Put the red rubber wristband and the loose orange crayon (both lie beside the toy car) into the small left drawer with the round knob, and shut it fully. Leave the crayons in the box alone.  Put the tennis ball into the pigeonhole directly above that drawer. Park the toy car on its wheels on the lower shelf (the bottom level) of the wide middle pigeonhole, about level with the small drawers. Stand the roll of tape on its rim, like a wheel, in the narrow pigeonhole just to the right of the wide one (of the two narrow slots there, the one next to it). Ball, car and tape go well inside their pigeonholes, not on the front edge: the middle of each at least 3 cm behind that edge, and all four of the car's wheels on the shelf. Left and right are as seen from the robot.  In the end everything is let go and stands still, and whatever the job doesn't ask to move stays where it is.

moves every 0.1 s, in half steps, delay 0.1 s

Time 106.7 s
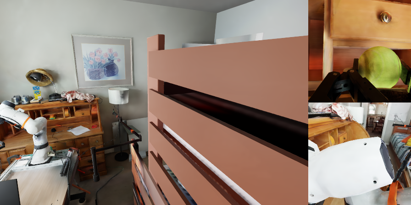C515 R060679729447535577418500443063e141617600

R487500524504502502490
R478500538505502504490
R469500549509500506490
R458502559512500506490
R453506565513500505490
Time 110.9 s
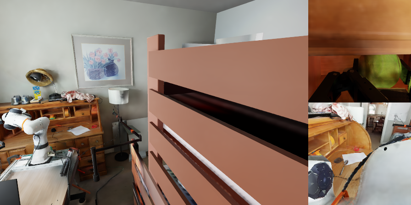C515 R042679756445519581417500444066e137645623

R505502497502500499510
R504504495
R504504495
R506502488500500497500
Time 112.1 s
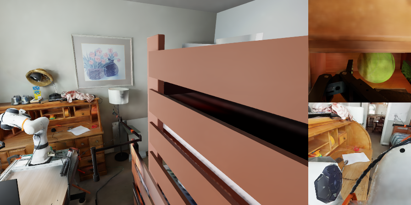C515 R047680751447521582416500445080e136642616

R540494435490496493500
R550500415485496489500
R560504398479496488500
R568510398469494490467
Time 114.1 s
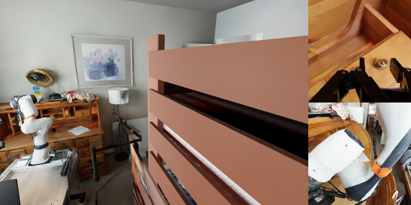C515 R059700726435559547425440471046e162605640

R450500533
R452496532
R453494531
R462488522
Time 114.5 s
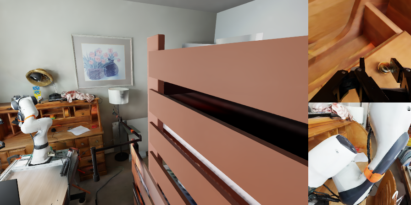C515 R055703729435559547425440472046e161609642

R468484518
R476482517
R478480518
R481480518
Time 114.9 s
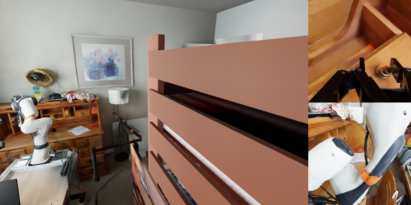C515 R053704729434559547426439471046e160611644

R483478517
R485482513
R488486504
R490494497
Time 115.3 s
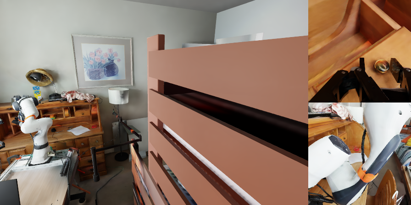C515 R052702732433558547427438471046e161612645

R494498492
R497502492
R502502496
hold
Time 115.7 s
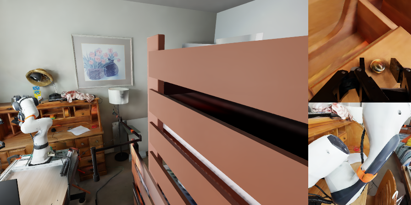C515 R050702732432557546427438471046e161612646

hold
hold
hold
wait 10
R500498497502500499460
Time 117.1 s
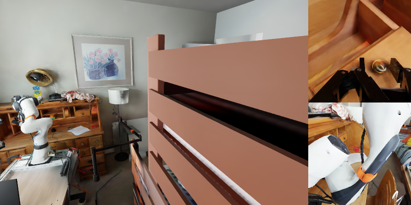C515 R051702732433557546427438471046e161612646

R499496496502500499460
R499496496500500500460
R499496496500500500467
R504502499499500498476
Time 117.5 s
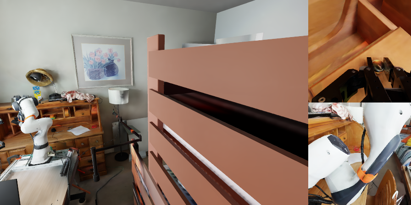C515 R050702731432557546427439470024e160612645

R504502499499500498476
R511502487499500498476
R514502475
R524502454
R531502436
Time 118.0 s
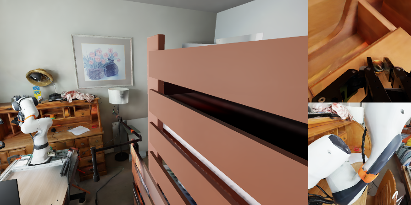C515 R051702730433558546427439470024e160611644

R536502423
R539502416
R536502423
R532502431
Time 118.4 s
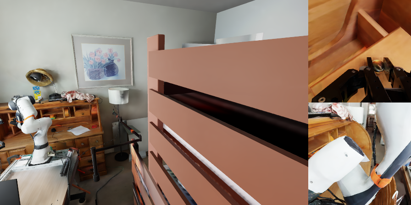C515 R055702721433558546427439470024e159607637

R527502441
R524500451
R520500459e509478481
R518500463e510482486
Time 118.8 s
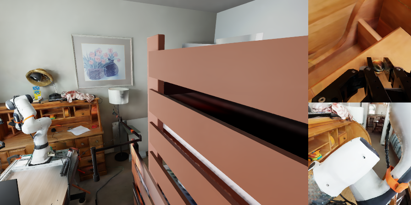C515 R058702713433558546427439470024e158603631

R515500470
R513500476
R511500480
R510500483
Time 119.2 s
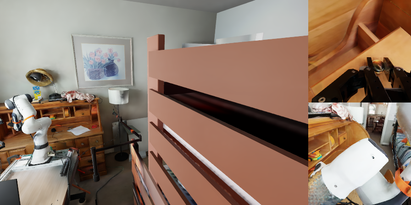C515 R060702709433558546427439470024e159600629

R508500484
R508500487
R507500490
R505500494
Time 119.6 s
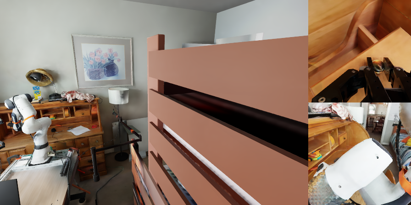C515 R061702707433559546426439471024e160600628

R504500495
R504500495
R504500495
R504500495
R504500495
R504500495
R504500495501500502525
R504500495501500502525
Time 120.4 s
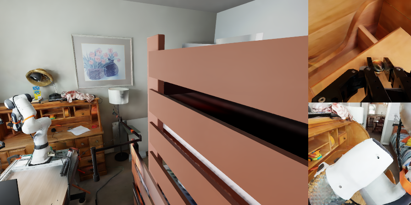C515 R061702707433559546426439471023e160599628

R504500495501500502525
R500494497502500503516
R504482492504500502507
R511474485
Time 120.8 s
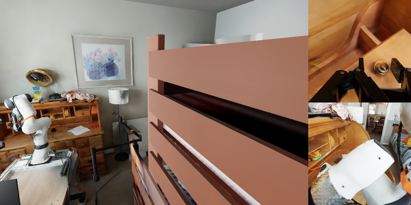C515 R062703706433559546426439471048e160599627

R527466476
R542458470
R562460480501500494510
R579464490502500489510
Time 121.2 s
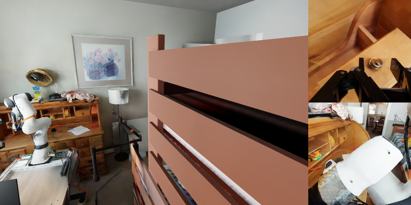C515 R065699703433558546427439471049e163595625

R610480517503500476507
R635498539502500462500
R660508556501500453500
R674510565500500448500
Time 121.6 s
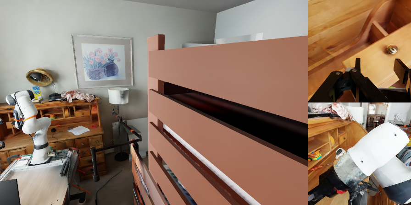C515 R081697706441565548420448471058e171588624

R682510570499500450500
R683510571500500451500
R682512570499500454500
R680514571498500455500
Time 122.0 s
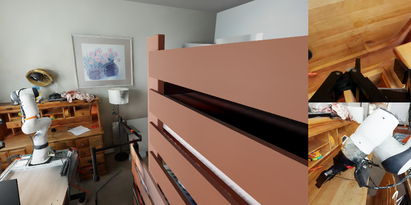C515 R108700717459578548409469473058e184581625

R679516572497500458500
R678516575494500460500e555486512
R677518573493500466500
R673520571491502470500
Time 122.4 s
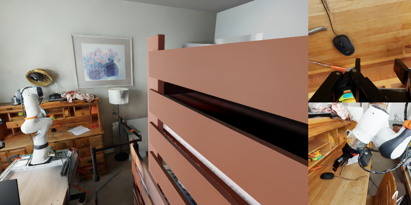C515 R136704727477585547404488475058e194579627

R668524567489504474500
R669524569487504478500
R667526570487504485500
R664528575487504489500
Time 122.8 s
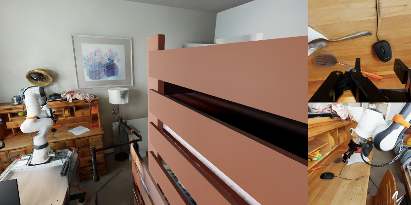C515 R163709735490590542403499477058e200579630

R664532580490504493500
R663538585491502494500
R666546588495500496500
R665552591496498498500
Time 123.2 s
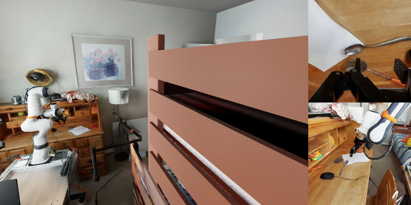C515 R189712743494592538402502480058e207580635

R666556593498496501500
R666558596501494502500
R665558598503492505500
R667560600507492507500
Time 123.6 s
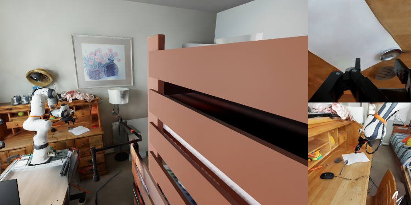C515 R215719751495593537403504477058e217585644

R667560600509492509500
R667560600510492510500
R653556595513492511500
R641552591513494511500
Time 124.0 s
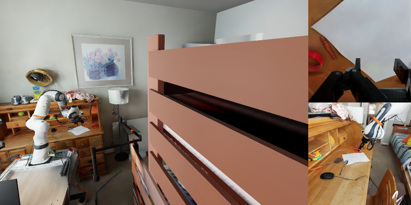C515 R241726759492592539404503473058e233593652

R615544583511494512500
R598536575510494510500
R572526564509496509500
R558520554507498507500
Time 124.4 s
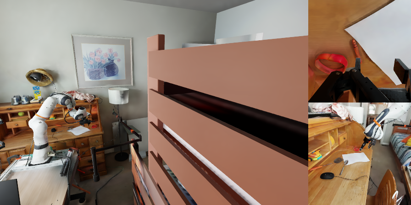C515 R257732766488590542405501470058e247602655

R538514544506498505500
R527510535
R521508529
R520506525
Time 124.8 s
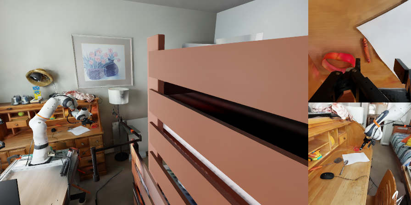C515 R261734769486589544405501469058e251606656

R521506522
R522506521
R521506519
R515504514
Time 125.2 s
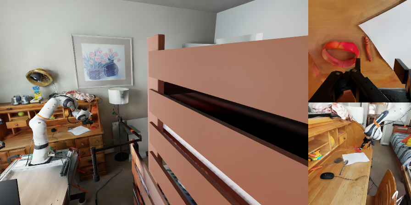C515 R262734771485588544405500468058e252607656

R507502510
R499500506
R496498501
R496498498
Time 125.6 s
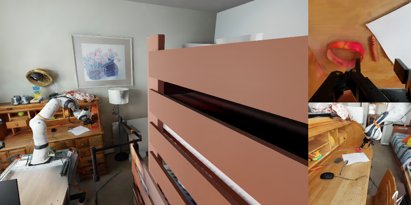C515 R264735773485588545405500468058e254609656

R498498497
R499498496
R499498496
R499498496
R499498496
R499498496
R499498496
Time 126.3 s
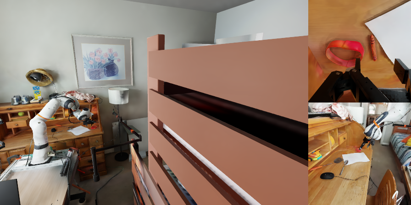C515 R263734773485588545405500468058e254609656

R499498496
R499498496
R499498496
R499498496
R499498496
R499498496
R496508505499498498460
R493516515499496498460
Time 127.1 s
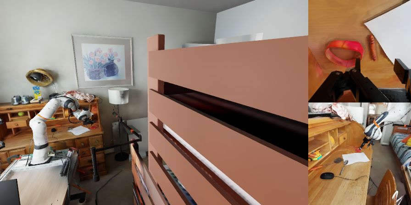C515 R263734773485588545405500468056e254609657

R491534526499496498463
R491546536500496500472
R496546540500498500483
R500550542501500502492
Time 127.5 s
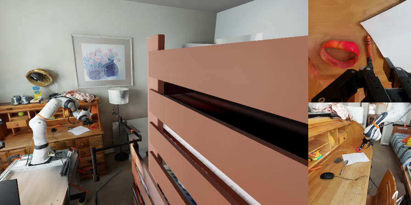C515 R261737774485589544406500466021e253610658

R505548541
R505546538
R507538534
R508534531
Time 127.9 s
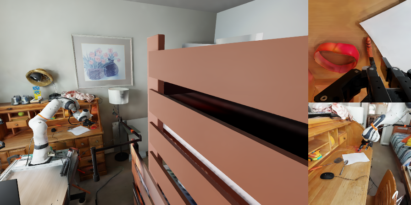C515 R259741776484589543406500466017e253614661

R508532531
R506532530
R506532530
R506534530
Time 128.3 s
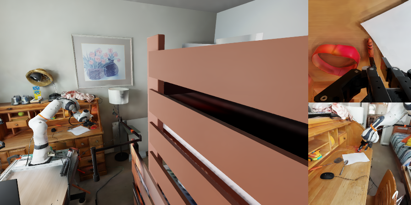C515 R259744777484589543406499466017e253617662

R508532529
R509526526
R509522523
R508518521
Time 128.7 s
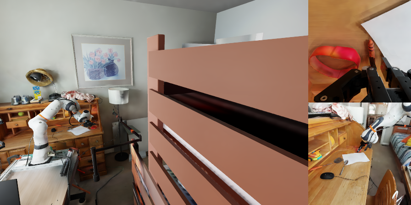C515 R259746779484589543406499466017e253619664

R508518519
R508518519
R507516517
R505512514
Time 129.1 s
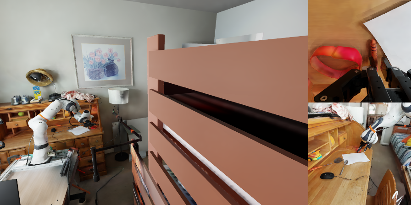C515 R260747780484589543406499466017e253620664

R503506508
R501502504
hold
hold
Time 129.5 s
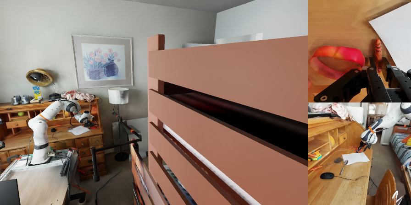C515 R260748782484588544406500467017e253622665

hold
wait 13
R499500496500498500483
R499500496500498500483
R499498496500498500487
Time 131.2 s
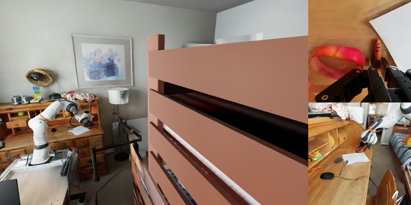C515 R260748782484588544406500467007e253622665

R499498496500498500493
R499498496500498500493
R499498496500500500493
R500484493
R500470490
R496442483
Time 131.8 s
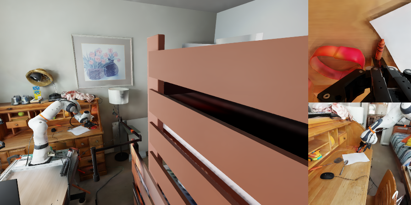C515 R260748782484588544406500467007e253622665

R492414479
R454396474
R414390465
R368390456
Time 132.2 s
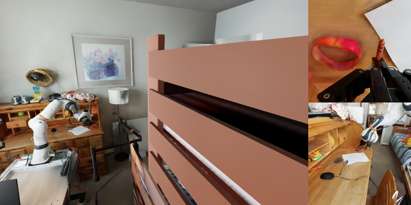C515 R258741780485588544406501465007e251616663

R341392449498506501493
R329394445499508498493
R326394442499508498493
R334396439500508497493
